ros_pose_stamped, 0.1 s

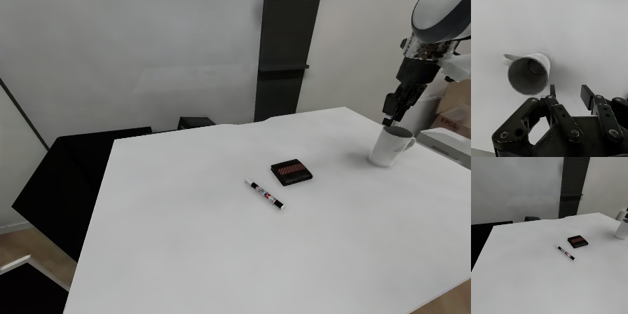R 586 -228 184, 0 -10 -100, -13 99 -10, 45. Camera 284 389 427, 73 -30 -61, -37 -93 2
pose: {position: {x: 0.5856, y: -0.2276, z: 0.1838}, orientation: {x: 0.064, y: -0.997, z: 0.050, w: 0.001}}
gripper: {position: 0.0449}

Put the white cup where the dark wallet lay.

pose: {position: {x: 0.5911, y: -0.2468, z: 0.1812}, orientation: {x: 0.082, y: -0.996, z: 0.040, w: 0.000}}
gripper: {position: 0.0398}
